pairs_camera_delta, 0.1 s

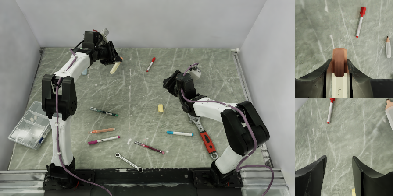R 106 -71 1037, -15 -53 83, 77 46 43, 44. L -147 -191 1088, 51 -19 84, 82 -17 -54, 23. Camera 950, 3 -52 -85

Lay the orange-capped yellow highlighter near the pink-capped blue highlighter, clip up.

R: position x=+29 y=-14 z=+14 rotation rx=-5.6 ry=+7.4 rz=-12.5 grip=-1 | L: position x=-31 y=-15 z=+30 rotation rx=+4.2 ry=-14.3 rz=+2.4 grip=-23
